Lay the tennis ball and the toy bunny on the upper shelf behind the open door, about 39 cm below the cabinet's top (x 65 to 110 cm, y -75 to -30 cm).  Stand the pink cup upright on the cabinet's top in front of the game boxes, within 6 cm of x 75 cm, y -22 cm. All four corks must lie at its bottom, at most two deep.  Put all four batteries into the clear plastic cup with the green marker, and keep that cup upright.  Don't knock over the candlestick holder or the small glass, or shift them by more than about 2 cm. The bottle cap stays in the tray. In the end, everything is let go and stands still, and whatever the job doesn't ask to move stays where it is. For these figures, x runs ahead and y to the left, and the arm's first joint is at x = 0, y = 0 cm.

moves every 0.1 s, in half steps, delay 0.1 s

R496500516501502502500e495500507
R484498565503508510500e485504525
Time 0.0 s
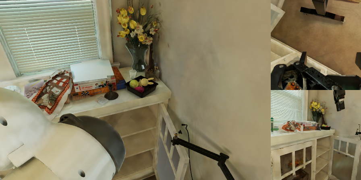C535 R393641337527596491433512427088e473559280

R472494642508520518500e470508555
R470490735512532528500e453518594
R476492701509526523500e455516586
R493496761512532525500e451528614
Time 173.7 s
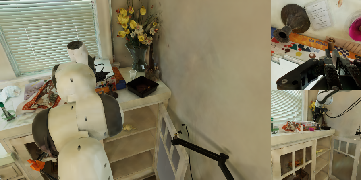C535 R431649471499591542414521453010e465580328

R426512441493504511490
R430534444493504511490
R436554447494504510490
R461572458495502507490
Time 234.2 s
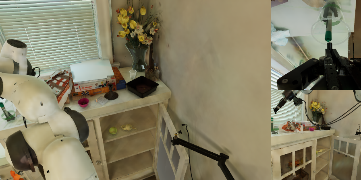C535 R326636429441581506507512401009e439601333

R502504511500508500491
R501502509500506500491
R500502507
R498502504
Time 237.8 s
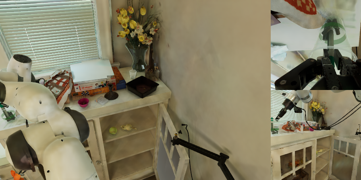C535 R326652430442581507503511401016e440600333

R519382496499500498519
R543370494499502498516
R563368493498504497507
R554412497498504497500
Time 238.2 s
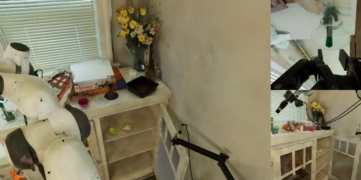C535 R330633429441580507505513401036e442595331

R537454497495504496500
R517494497495504496500
R503514498495504496500
R499516498495504496500
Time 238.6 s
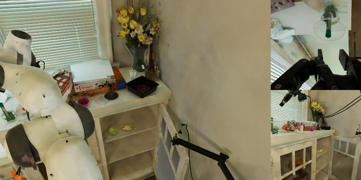C535 R335627429441581507505513401036e445591330

R500510500496504498500
R498504501
hold
hold
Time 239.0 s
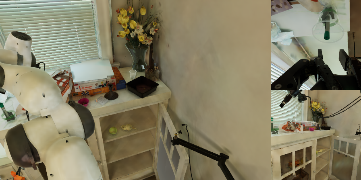C535 R335628428442581507504511401036e445591330

R498500504
R499500505
R500500507
R500500507
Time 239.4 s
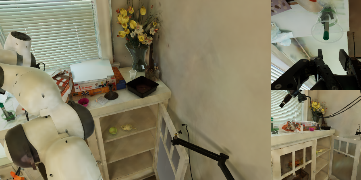C535 R335628428442581507503511401036e445591330

R499498505
R498500504
R499500503
hold
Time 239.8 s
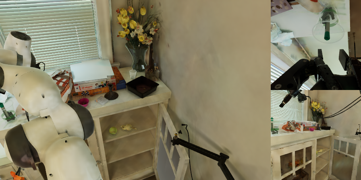C535 R335628429442581507503511401036e445592330

hold
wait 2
R508502507502500499500e503500501
R532508527506498494500e508502507
R570516561515494489500e518504515
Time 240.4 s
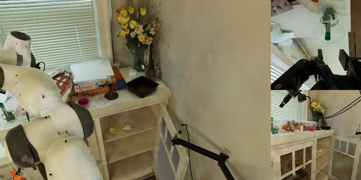C535 R335628430443582508503512401036e445592331

R617526596522490482500e531506526
R664536626530484476500e543508535
R707544648535478468500e555510539
R742548657538474462500e565512543
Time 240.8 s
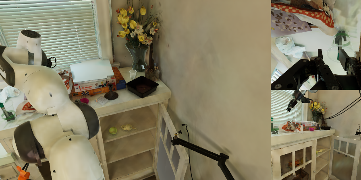C535 R357633447454587518509524403036e450593334

R674532607526478473500e548510530
R692532603523474468500e552512530
R723534604524470458500e558512531
R780538614525466448500e571514535
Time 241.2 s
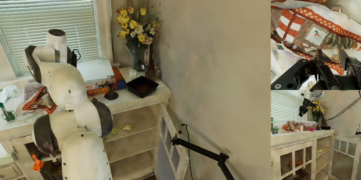C535 R391639466470592527524534409036e459595339

R712528582518472464500e556510525
R731528574513472462500e562512524
R748526564510468455500e566512522
R786526558506466448500e575514521
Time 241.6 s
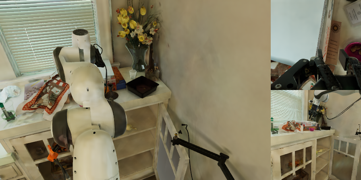C535 R432644480489594532543534416036e469596343

R709520537502472464500e556512516
R708518527499472466500e558512512
R705516517497472463500e554512510
R714514509493472460500e558510508
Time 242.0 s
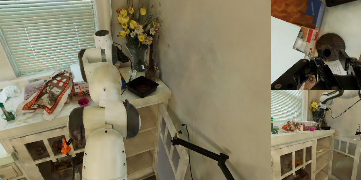C535 R471647486507594532558523422036e479598346

R703512502491474466500e555510507
R663510497491476473500e547508505
R602506496493480483500e532506502
R543502498495486491500e514502501
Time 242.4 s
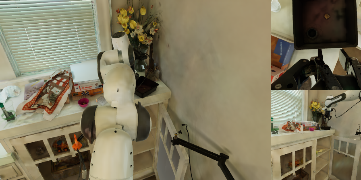C535 R502649486521593530566509426036e485599347

R502500499496488498500
R487500501498490501500
R485502502498490501500
R489502502498490501500
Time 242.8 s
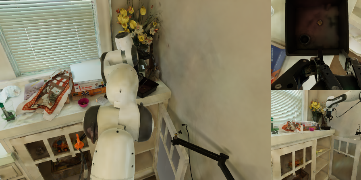C535 R503649486522593529568507427036e487600347

R489502502498492501500
R491502501499494503500
R491502501
R496502500
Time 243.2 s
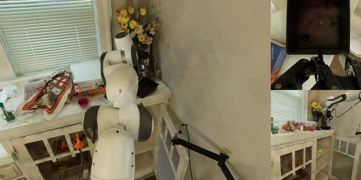C535 R502649486522593529570506429036e487600347

hold
hold
hold
hold
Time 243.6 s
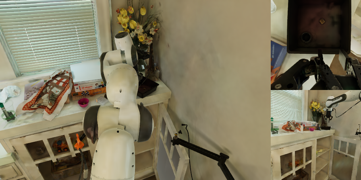C535 R502649486521593529570506429036e487600347

hold
R496500500
hold
hold
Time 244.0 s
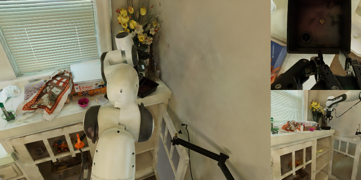C535 R502649486520593529570507429036e487600347

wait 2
R513512518504490495491
R526526536507480489491
R541542555513472486494
R553554566515466482500
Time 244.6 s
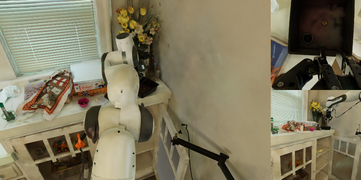C535 R503651489520592533575507435027e488602348

R548546555513472483500
R547546556512472481500
R544542560514468480500
R533530553513472483500
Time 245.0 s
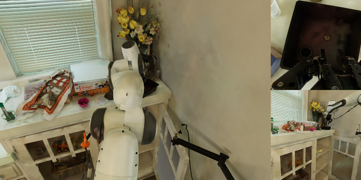C535 R511659497521588542585505448027e491607350

R534542554513476483500
R532552555513476486500
R526544548511482487500
R519552540508488490500
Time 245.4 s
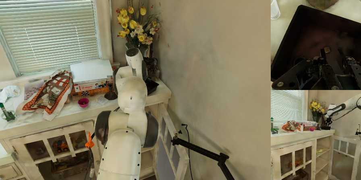C535 R516666503521585548591502458027e493613352

R512556532508492493500
R506538526506496494500
R502520520506498494500
R502502515504498495500
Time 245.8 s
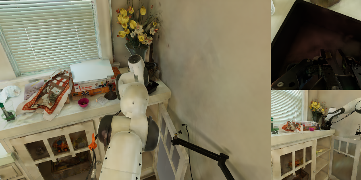C535 R517674505521585549592501460027e494619354

R501494513504498495500
R500500512504498495500
R499512510
R498520508
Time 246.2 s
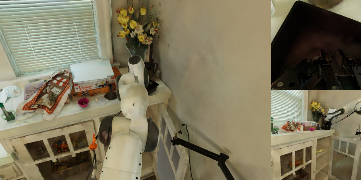C535 R517674506521584550592501461027e494621354

R497520506
R497516506e510512501
R499510505e512510500
R500506504
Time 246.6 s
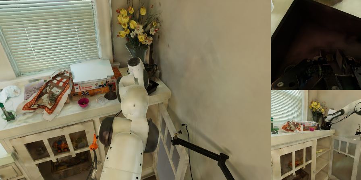C535 R517677507521584551593499462027e494622355

R504504502
R501502502503504501473
R497502502503504501473
R495502503503504501477
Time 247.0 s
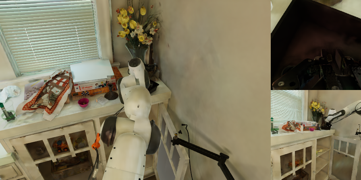C535 R518677507521583551593500462013e496623355

R495502503503502501487
R497502502500502500488
R498502501500500500488
R500502500500500500488
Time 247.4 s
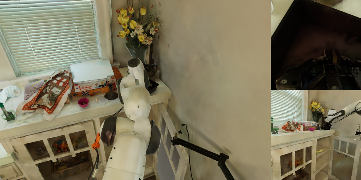C535 R517677507522583551592500461012e496623355

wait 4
R500476500
R500452500
R493414492502508503490
R489386481500518504490
R481380463499530510490
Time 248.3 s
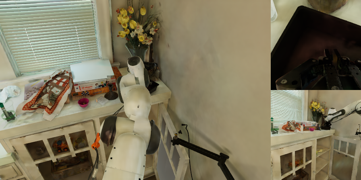C535 R517670508522582554591503459012e495620354

R471384450496540514490
R467396440497544515490
R470410432495548515490
R484442440493536508490
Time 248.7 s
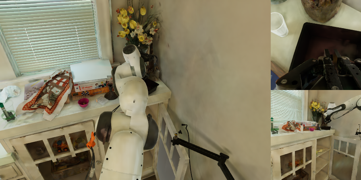C535 R511653505525582552581512442012e492613352

R499468450493522504490
R507490461491512501490
R513500467491508501490
R513502471493506500490
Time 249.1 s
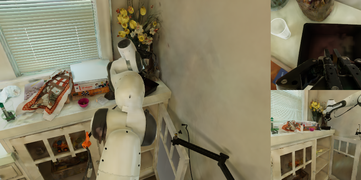C535 R510650502527583550576514436012e491608350

R510498473493504500490
R506494475493502500490
R501496481
R497498488
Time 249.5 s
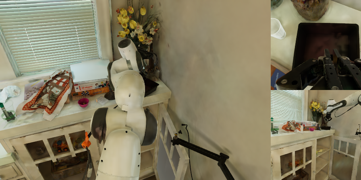C535 R512649499528584547574512434012e491606349

R497502495
R497506499
R498506504
R499504505
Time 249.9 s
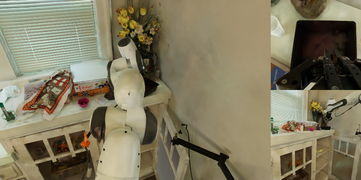C535 R511649498528584546574511434012e491604349

R499500505
R500498507
R500498507
R500498507
R500498507
R500498507
R500498507
R500500507
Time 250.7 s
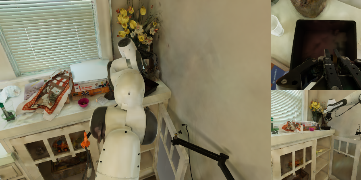C535 R511649498528584546574511434012e491604349

R499502505
R500504504
R499504503
hold
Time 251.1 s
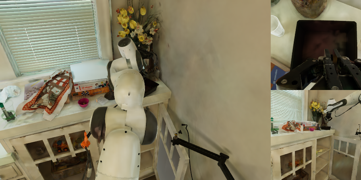C535 R511649498528584546575511434012e491605349

hold
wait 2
R476498491
R450498483
R426500469
